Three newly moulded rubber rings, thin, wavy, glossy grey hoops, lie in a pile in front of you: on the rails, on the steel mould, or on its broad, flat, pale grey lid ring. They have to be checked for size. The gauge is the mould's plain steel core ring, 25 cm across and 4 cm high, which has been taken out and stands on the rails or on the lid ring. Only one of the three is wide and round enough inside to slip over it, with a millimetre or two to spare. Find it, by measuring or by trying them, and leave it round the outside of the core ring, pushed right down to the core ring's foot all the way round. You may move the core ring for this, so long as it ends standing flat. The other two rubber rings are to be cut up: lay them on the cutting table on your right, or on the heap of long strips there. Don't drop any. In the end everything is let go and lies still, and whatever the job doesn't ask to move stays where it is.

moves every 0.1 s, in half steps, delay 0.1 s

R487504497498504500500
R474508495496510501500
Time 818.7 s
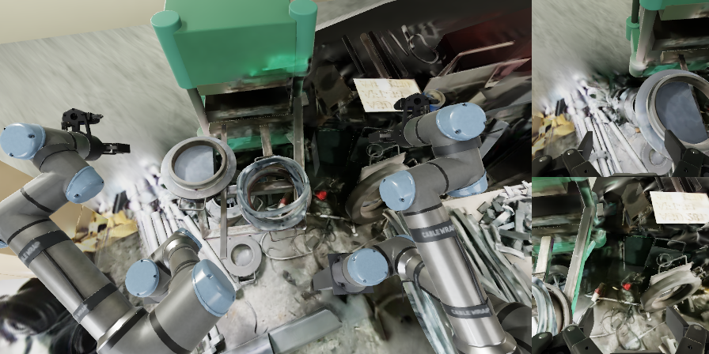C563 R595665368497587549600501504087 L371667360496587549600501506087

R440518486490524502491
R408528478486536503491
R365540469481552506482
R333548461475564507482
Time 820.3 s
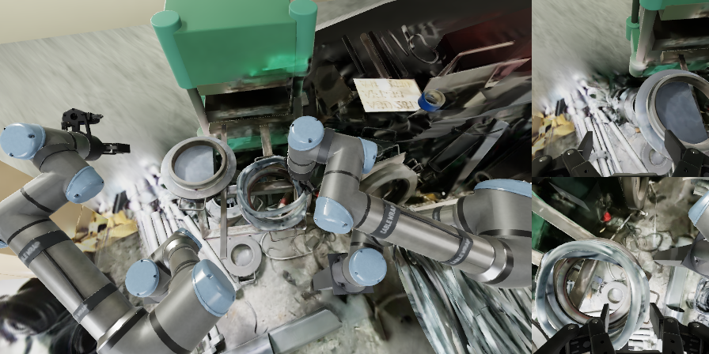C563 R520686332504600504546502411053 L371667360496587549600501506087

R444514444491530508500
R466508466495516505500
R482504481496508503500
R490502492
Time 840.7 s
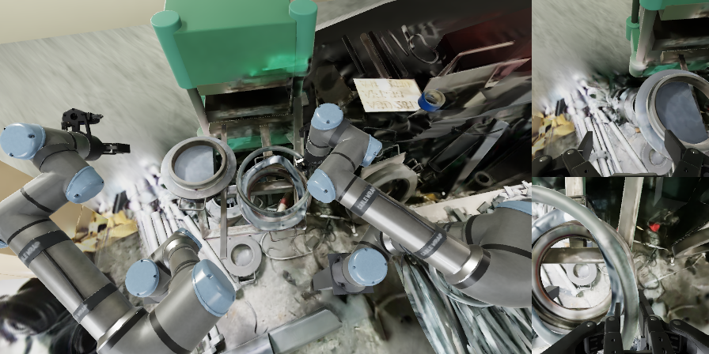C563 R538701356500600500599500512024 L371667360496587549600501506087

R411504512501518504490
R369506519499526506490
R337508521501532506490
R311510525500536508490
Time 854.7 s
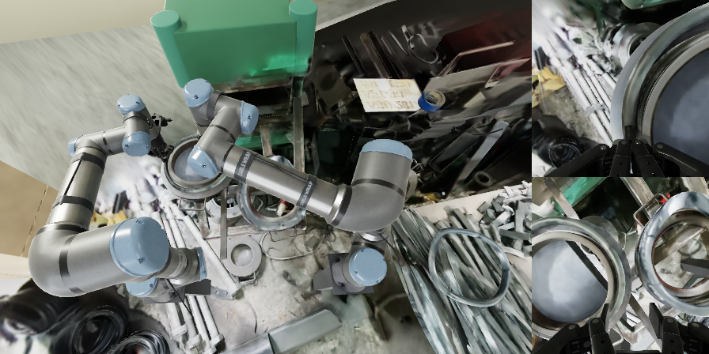C563 R454689366500600500588500452052 L386718381495600496600505500000

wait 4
L498490500
L500478500
L500452502500500500514
L503428504500500500513
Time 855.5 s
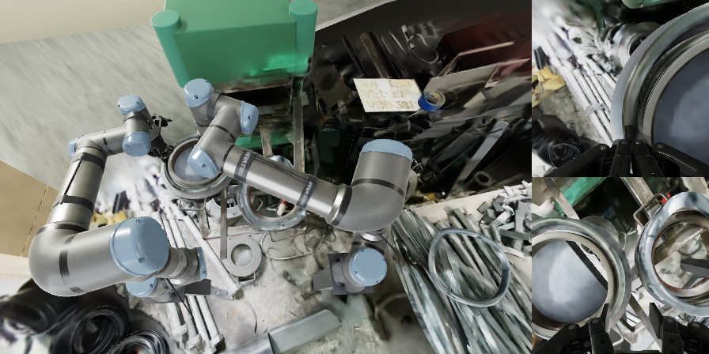C563 R454689366500600500588500452052 L386718381495600495600505500000

L505380505500500500540
L507342507500500500540
L508320509500500500540
L510310508500500500540
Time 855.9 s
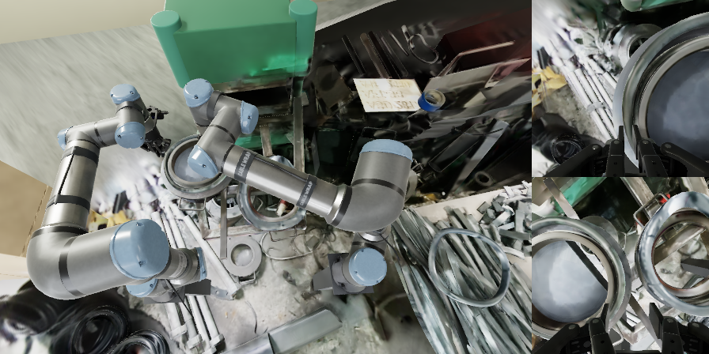C563 R454689366500600500588500452052 L386703382495600495600505500021

L507338507502500500540
L507370503502500500540
L504414501500500500540
L504448501500500500538
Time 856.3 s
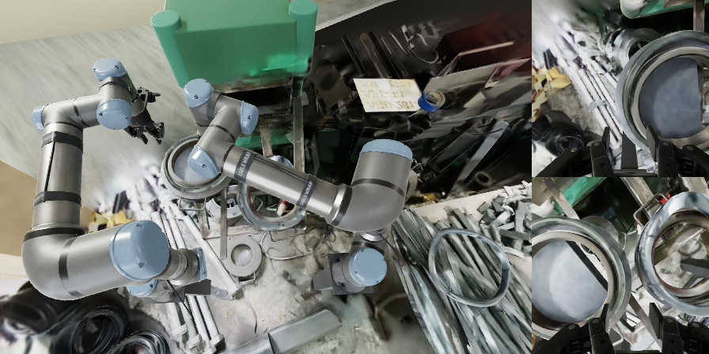C563 R454689366500600500588500452052 L387686383495600495600505500053

L504472501500500500530
L502484500500500500520
L502492500500500500508
L500494500
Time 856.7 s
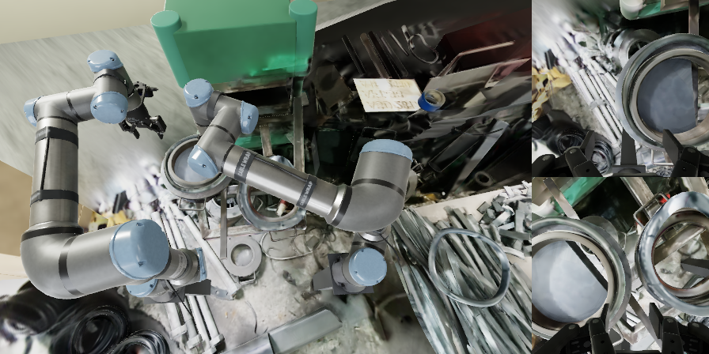C563 R454689366500600500588500452052 L387682383495600495600505500086

hold
hold
hold
hold
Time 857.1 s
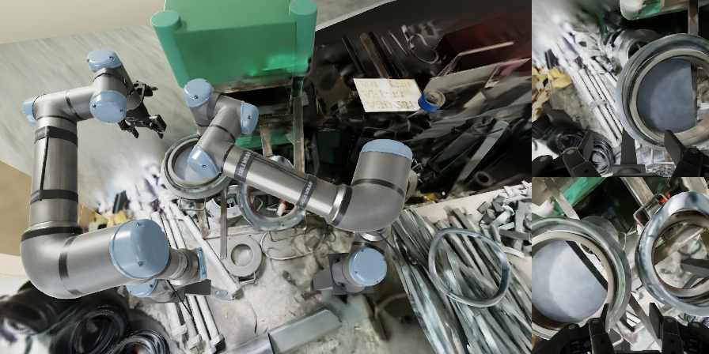C563 R454689366500600500588500452052 L387681383495600495600505500087

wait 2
R510504490500506500500
R518508480500512500500
R549518449500528500500
R574526422500544500500
R606536388500562500505
R629544363500576500505
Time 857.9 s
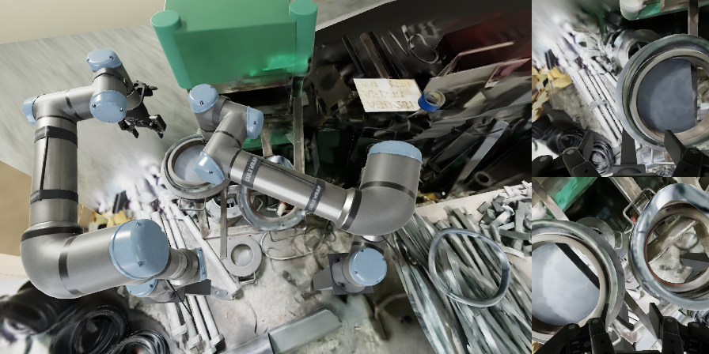C563 R459690361500600500582500443052 L387681383495600495600505500087

R646550345500586500507
R656554335500592500507
R661558332500596500506
R665560329500596500505
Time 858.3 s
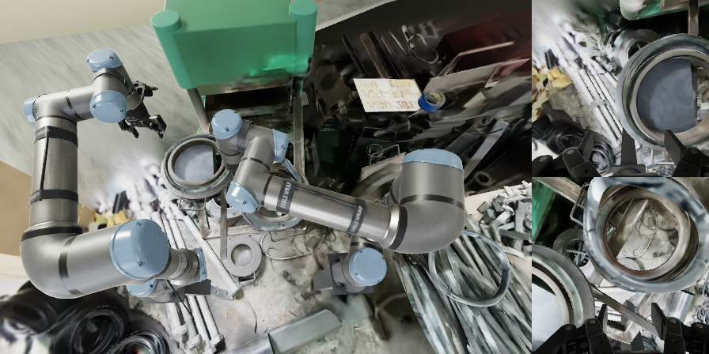C563 R475695343500600500558500419057 L387681383495600495600505500087

R655556341500590500505
R645554352500584498505
R615544382500568498500
R590534410500552498500
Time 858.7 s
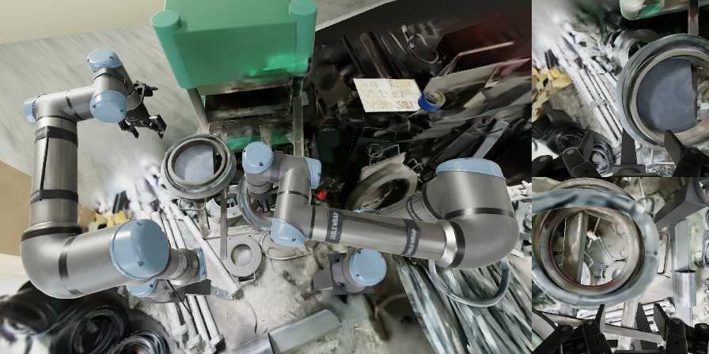C563 R494702323500600500524500403062 L387681383495600495600505500087

R560524443500534500500
R536514466500520500500
R519508482500510500500
R511506492
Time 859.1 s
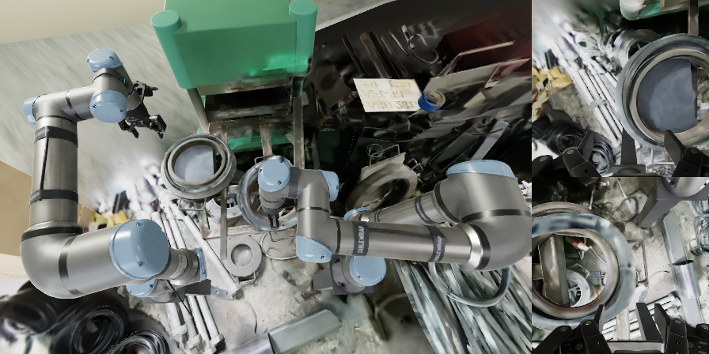C563 R502705315500600500507500400063 L387681383495600495600505500087

R505504497
R504504499
hold
hold
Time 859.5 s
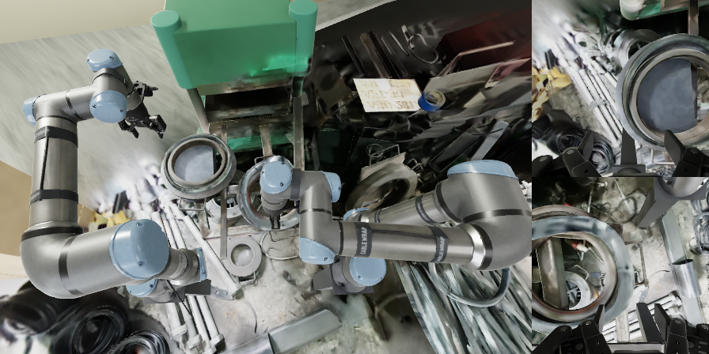C563 R503705314500600500506500400063 L387681383495600495600505500087

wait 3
R500510500
R500522500
R502556500
R504586499
R505614497500498500500
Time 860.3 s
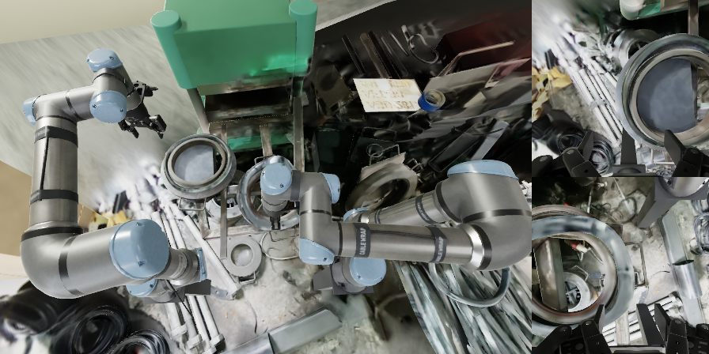C563 R504708314500600500506500400063 L387681383495600495600505500087

R505634497
R505628497
R504616499
R502592500
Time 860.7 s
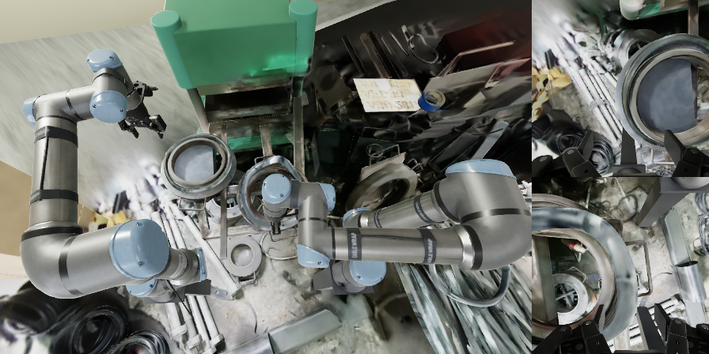C563 R504723314500600500506500400063 L387681383495600495600505500087

R502572500
R500554500
R500542500
R500530500500498500460
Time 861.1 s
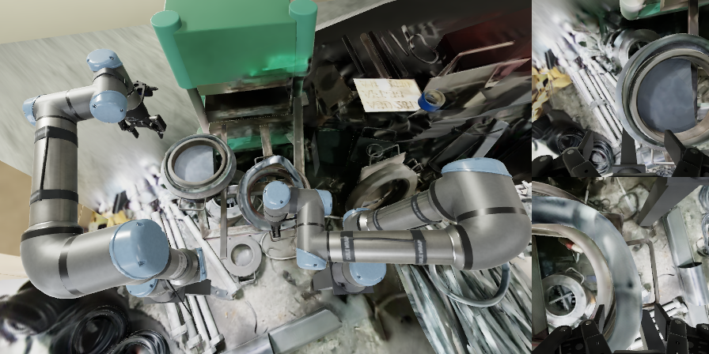C563 R504732314500600500506500400063 L387681383495600495600505500087

R500522500500498500460
R500514500500498500460
R500508500
R500504500500500500460
